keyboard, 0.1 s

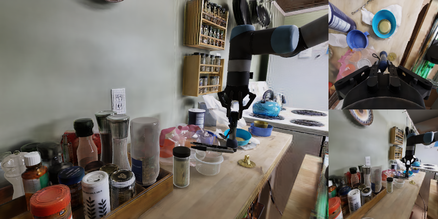R 263 147 642, 0 100 0, 88 0 -48, 25. Camera 320, 0 20 98, 100 -1 0

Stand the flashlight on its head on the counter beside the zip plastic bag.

> d1 r3 w4 x25
